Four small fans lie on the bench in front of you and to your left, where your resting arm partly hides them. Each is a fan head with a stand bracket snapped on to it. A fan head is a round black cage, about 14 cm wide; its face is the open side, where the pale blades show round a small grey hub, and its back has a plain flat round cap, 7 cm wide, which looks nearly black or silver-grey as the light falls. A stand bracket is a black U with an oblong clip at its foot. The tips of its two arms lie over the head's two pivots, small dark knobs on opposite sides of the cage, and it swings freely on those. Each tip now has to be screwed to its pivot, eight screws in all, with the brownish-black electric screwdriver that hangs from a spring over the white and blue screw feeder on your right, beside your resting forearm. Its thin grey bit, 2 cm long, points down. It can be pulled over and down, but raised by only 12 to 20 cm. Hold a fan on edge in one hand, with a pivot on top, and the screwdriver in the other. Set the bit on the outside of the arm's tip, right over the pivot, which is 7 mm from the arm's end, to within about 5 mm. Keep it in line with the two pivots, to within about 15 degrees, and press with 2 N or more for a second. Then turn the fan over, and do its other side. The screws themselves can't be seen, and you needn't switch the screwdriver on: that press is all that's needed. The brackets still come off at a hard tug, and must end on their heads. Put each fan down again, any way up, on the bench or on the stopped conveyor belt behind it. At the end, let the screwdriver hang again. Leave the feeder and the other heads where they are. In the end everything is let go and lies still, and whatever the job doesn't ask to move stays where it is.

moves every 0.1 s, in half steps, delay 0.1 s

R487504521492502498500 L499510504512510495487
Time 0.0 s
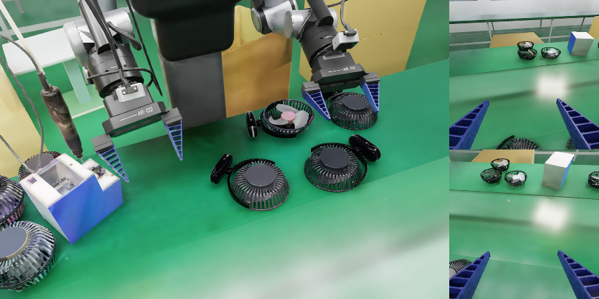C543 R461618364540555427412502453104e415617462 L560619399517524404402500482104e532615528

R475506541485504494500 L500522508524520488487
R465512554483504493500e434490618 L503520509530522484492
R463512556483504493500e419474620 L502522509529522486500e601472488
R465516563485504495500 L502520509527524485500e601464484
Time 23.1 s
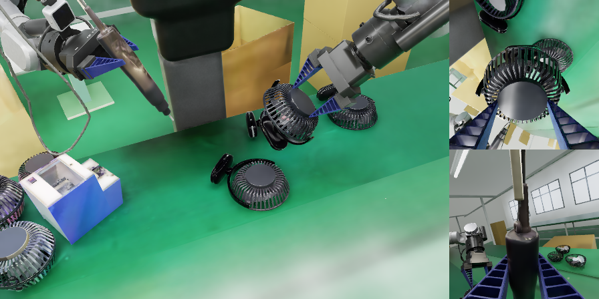C543 R456571390579470446451523416037e355568475 L537619414438578511540543419074e584560472

L577514529480520482490
L573520530482520482490
L573528530482520482490
L567540526480520482490
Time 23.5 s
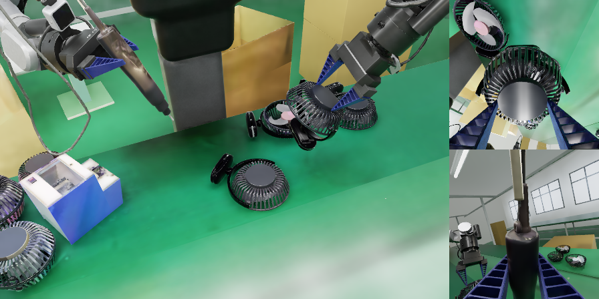C543 R456571390579470446451523416037e355568475 L550621420449586508529526408074e588556479

L566546524480520482490
L540532518491510489490
L533532514492508491490
L534538512489512488490
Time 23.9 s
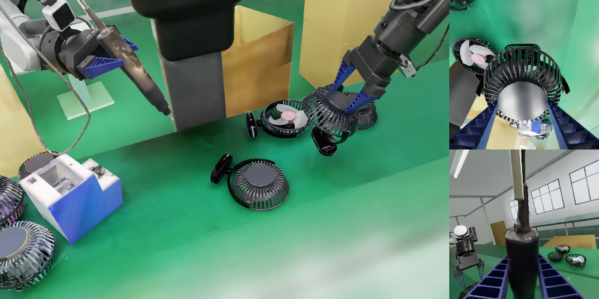C543 R456571390579470446451523416037e355568475 L559627423457590503519512402074e590556485

L537542517489510486490
L525530514494506492490
L523526513497504495490
L522526509497502495490
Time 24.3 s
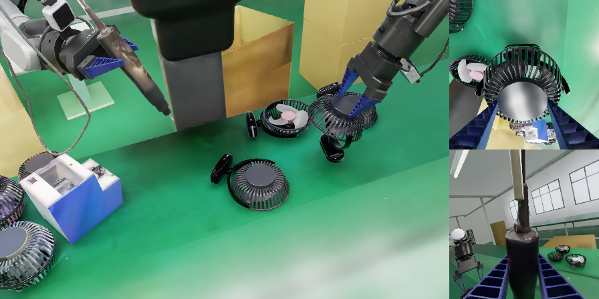C543 R456571390579470446451523416037e355568475 L563633424462592499511504401074e591556489

L524526509500502494490
L520522510500502494490
L518522510
L517522511499500496490
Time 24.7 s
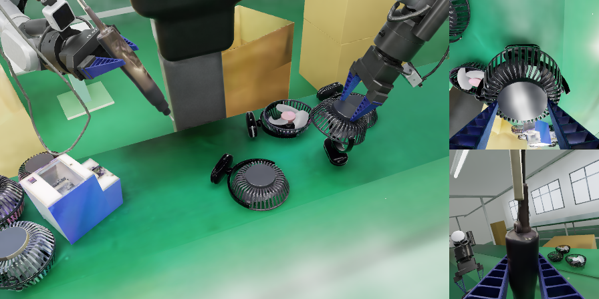C543 R456571390579470446451523416037e355568475 L565635425463593498509501400074e591557490

L520520510
L518518510499502496490
L516518509
L516514509
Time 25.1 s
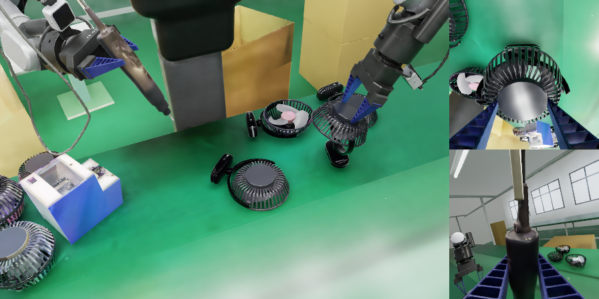C543 R456571390579470446451523416037e355568475 L566637425464593497507499400074e592557490

L514510508
L514510508
L512510508
L512510508
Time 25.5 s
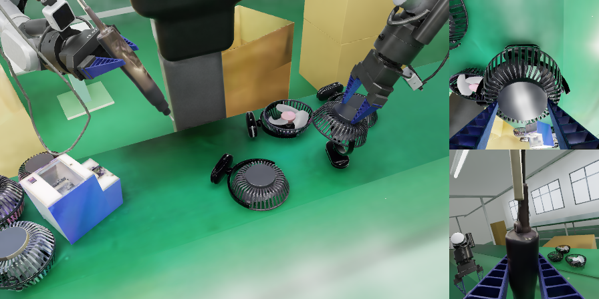C543 R456571390579470446451523416037e355568475 L566638425464593497507499400074e592558491

L509506505
L507506504
L505506504
L503506505
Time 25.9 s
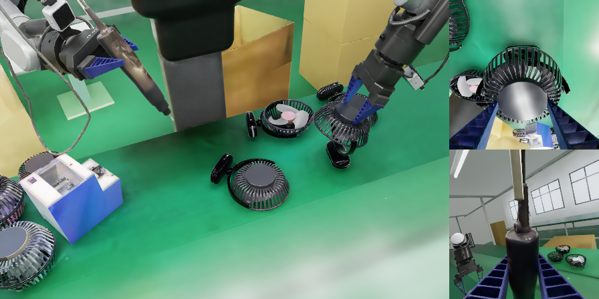C543 R456571390579470446451523416037e355568475 L567638426465594497508499400074e592557491

L503506505
L503506505
L531506507503500490490
L560506509504500480490
L574506511504500480490
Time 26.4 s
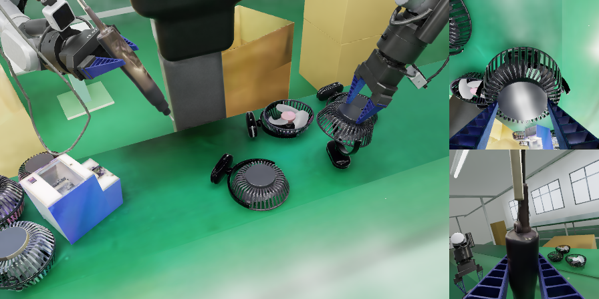C543 R456571390579470446451523416037e355568475 L571638426469595497508499400074e592557491

L570508510502500486490
L568506510501500488490
L569506508501500488490
L566510503500498487490
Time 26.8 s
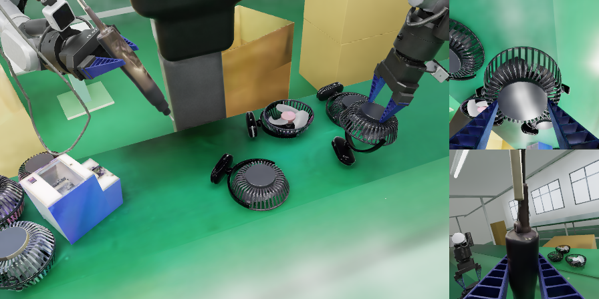C543 R456571390579470446451523416037e355568475 L585640428480598499507500400074e592556491

L564516502500498485490
L558526501502500486490
L554532499502500486490
L548540500500500485490
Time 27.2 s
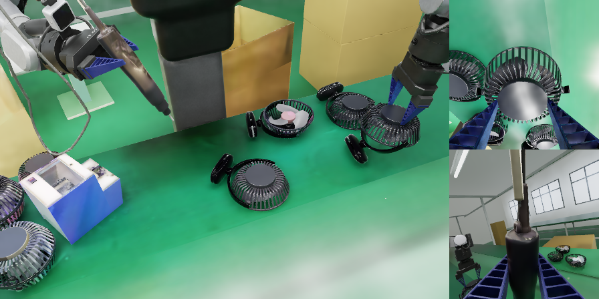C543 R456571390579470446451523416037e355568475 L599645429490600500508501400074e591557490

L544546500500500485490
L523532500500500494490
L515530500501500498490e493526494
L515536498499500498490
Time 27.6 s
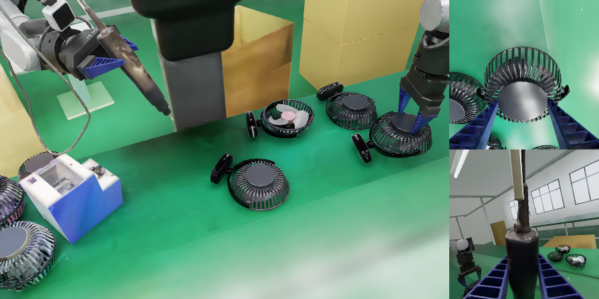C543 R456571390579470446451523416037e355568475 L607652430498600500508500400074e590560488

L515538500499500498490
L509520498
L505516497
L505518497
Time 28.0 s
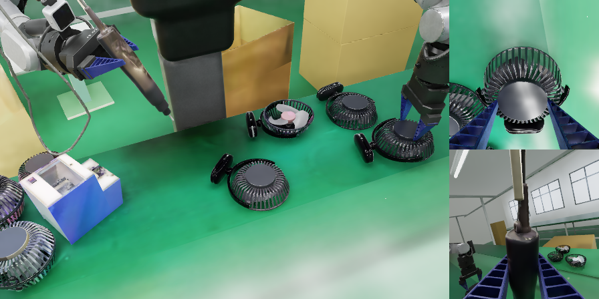C543 R456571390579470446451523416037e355568475 L609658430500600500508500400074e589565486

L504520499
L502518499
L502516499
L502514499
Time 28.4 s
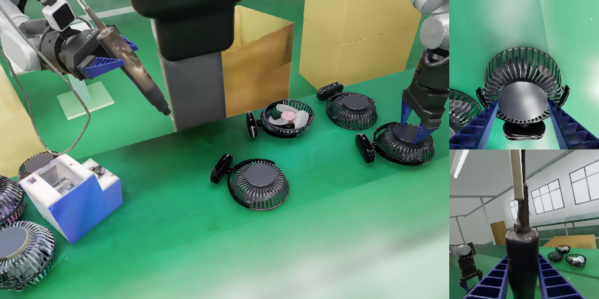C543 R456571390579470446451523416037e355568475 L611661430500600500508500400074e588567485

L502514499
L502514499
L501508498500500500517
L499502498500500500517
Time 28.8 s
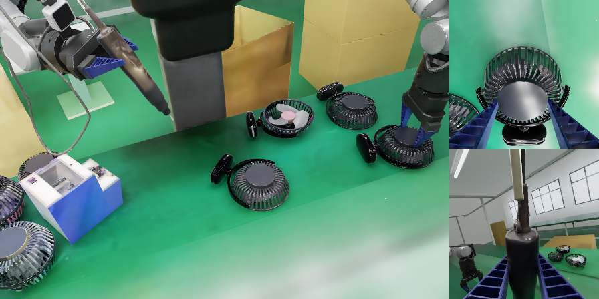C543 R456571390579470446451523416037e355568475 L611664430500600500508500400074e587568484

L499500498500500500515
L497500497
L497500497
L497500497
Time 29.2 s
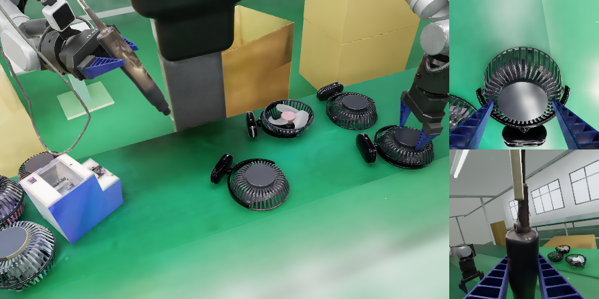C543 R456571390579470446451523416037e355568475 L611664430500600500508500400090e587568484

hold
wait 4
L496474507500508500500
L490446514500518500500
L482446532500528500500
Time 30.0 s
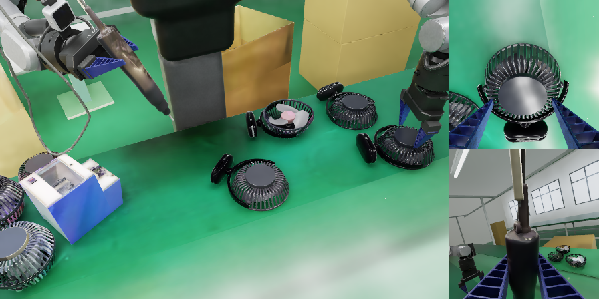C543 R456571390579470446451523416037e355568475 L610661431500600500504500400090e588566486

L470462543500536500500
L465482554500538500500
L461490553499538502500
L460500557501538502500
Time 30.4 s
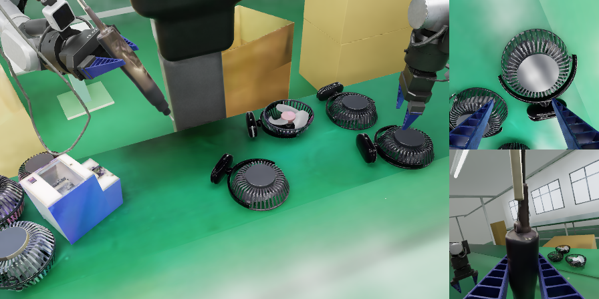C543 R456571390579470446451523416037e355568475 L605654439500600500479500402090e593558497

L462502558500538500500
L462502560500538500500
L463504562502538501500
L463504560502538501500
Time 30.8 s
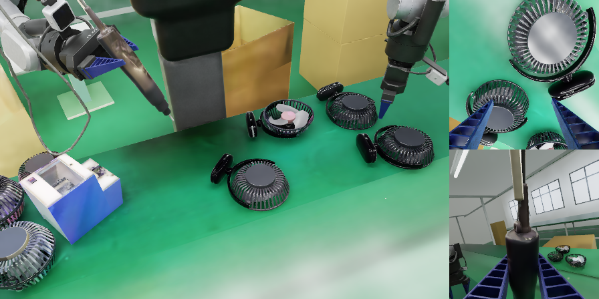C543 R456571390579470446451523416037e355568475 L597654451500600500453500412090e594552506

L463504560500536500500
L477502537500522500500
L480502534502518501500
L482500534500522500500
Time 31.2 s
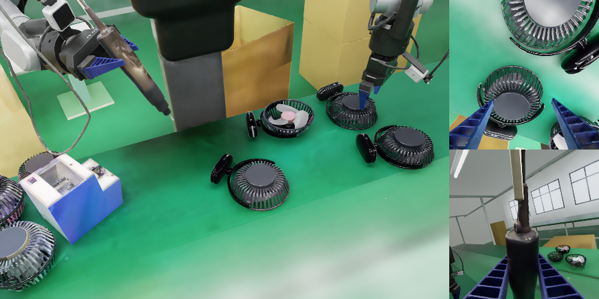C543 R456571390579470446451523416037e355568475 L591655460500600500435500424090e594547512

L480502540502522501500
L486502525502514501500
L490502520500512500500
L492500519500512500500
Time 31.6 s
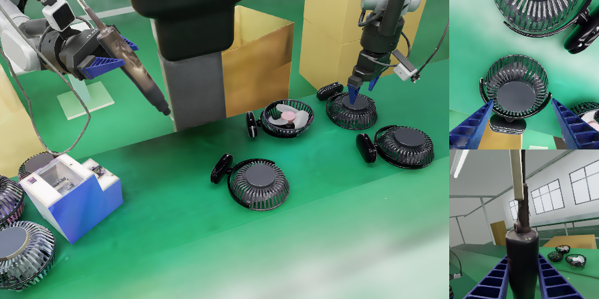C543 R456571390579470446451523416037e355568475 L588655465500600500426500433090e594544514

L492500521500512500500
L493500517501510498500
L493500517502508499500
L491500516502508501500
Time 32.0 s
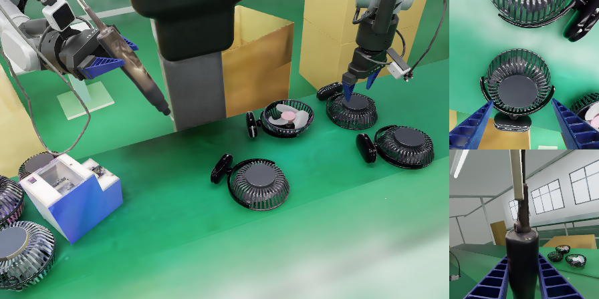C543 R456571390579470446451523416037e355568475 L586655468500600500421500439090e593542515

L495500517500510500500
L497502512500506500500
L500502506
hold
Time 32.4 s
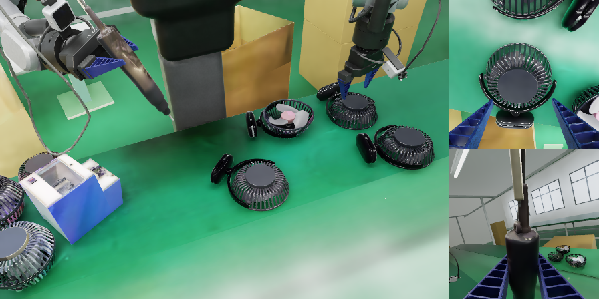C543 R456571390579470446451523416037e355568475 L584655470500600500418500443090e593541516

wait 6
L506514502500512500500
L512524503500522500500
L512526503500518500500
L508522500500508500500
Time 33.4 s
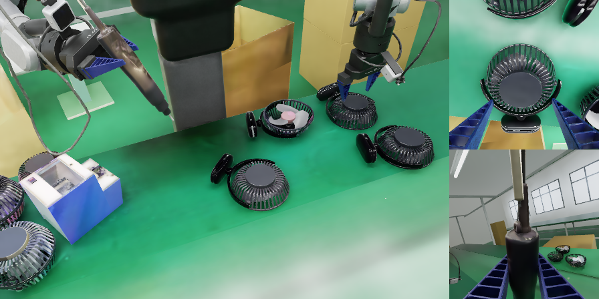C543 R456571390579470446451523416037e355568475 L586658471500600500413500451090e593543516

L502518501
L500516500
L500516500
L500510500
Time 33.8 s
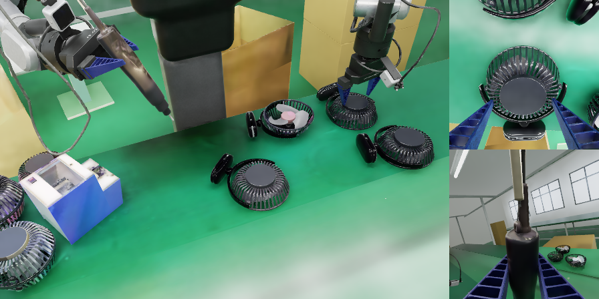C543 R456571390579470446451523416037e355568475 L587662471500600500411500454090e594546515

L500510500
L501512498
L498512499
L500504500500500500460
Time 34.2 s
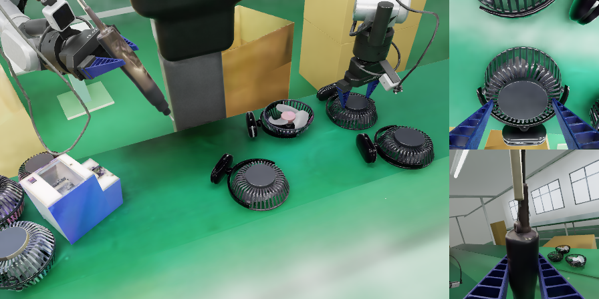C543 R456571390579470446451523416037e355568475 L587664471500600500411500454090e594547515

L500502500500500500460
L500500500500500500460
L500500500500500500460
L500500500500500500460
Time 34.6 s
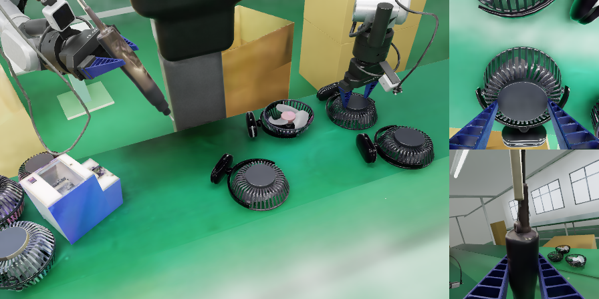C543 R456571390579470446451523416037e355568475 L587664471500600500411500454074e594548514

L500500500500500500460
hold
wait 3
L497466497
L495432496
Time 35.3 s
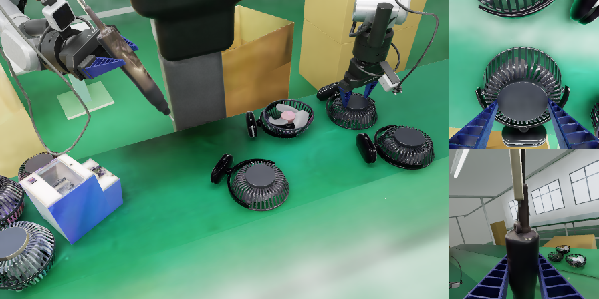C543 R456571390579470446451523416037e355568475 L586664471499600501411500453074e594546515

L491404483496502505490
L483396478495504511490
L483392474492506512490
L479394473492506514490
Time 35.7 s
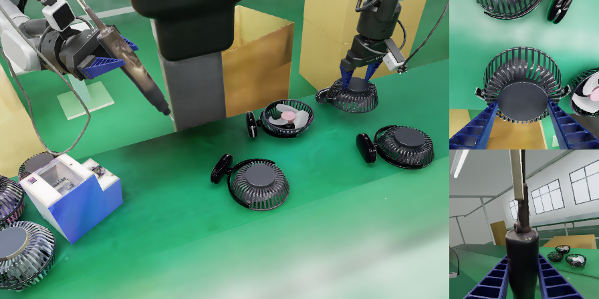C543 R456571390579470446451523416037e355568475 L583645470493600500411494455074e592534518

L472398467494506515490
L469402464494506513490
L464422458492504512490
L462440460494504515490
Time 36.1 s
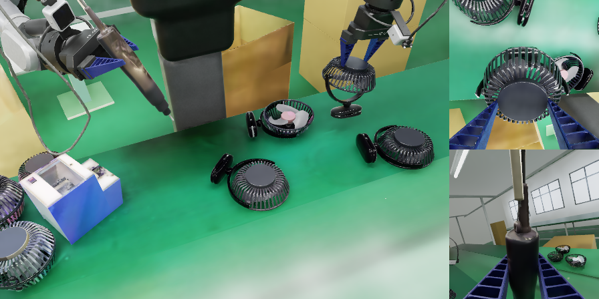C543 R456571390579470446451523416037e355568475 L577626464482598496411482458074e589526520

L454458457494506515490
L450468452494506515490
L444478450493506517490
L444486448493504517490
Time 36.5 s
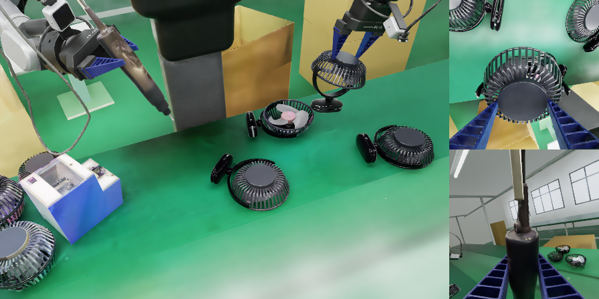C543 R456571390579470446451523416037e355568475 L567619456471596494412471462074e590528518

L444492450494504515490
L444494450494506515490
L444494450494506515490
L446494451494506515490
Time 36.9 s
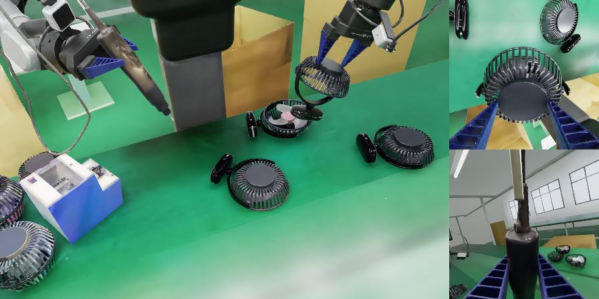C543 R456571390579470446451523416037e355568475 L555618446460591492415460466074e593537511

L446494451493506517490e507558462
L446494451495504517490e505560462
L443496452495504517490
L444496450494504515490
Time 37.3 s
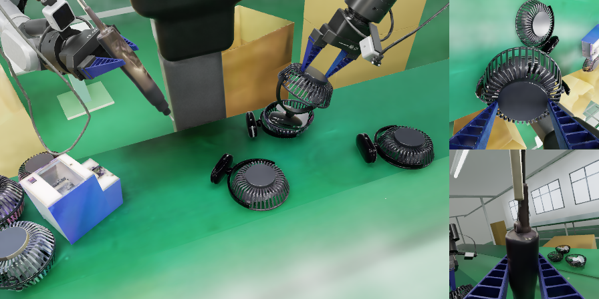C543 R456571390579470446451523416037e355568475 L544617437449586490419449471074e594547503

L444494450494504515490
L443496452495506515490
L445496452495506515490
L445496452494504515490
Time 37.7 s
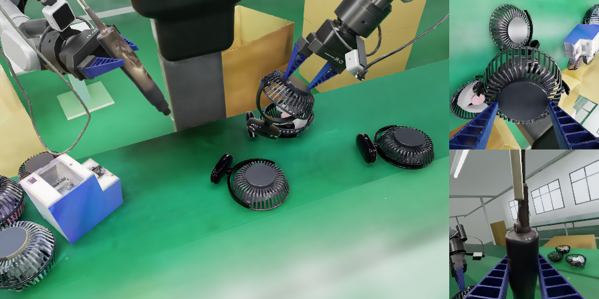C543 R456571390579470446451523416037e355568475 L532617427440579490424439476074e592556494

L446494451493504517490
L443494452495506517490
L443496452495504517490
L443496454495504515490
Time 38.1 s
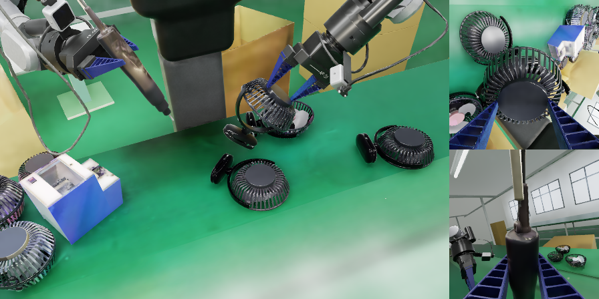C543 R456571390579470446451523416037e355568475 L521617418431571489431430481074e589564485

L443500452495504515490e466546454
L443502452493506517490e462548453
L447508453495504517490
L449516454495504517490
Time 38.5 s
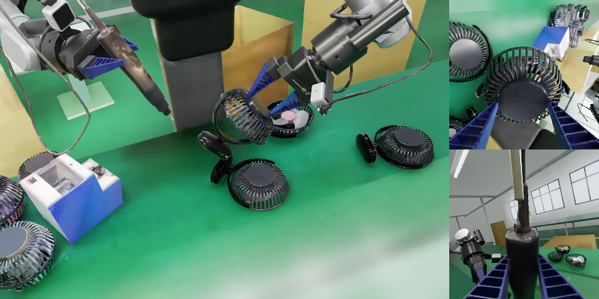C543 R456571390579470446451523416037e355568475 L510619409423563490439422486074e582573476

L452526459495504517490
L455536462497504516490
L455540468497504516490
L452538473495504517490
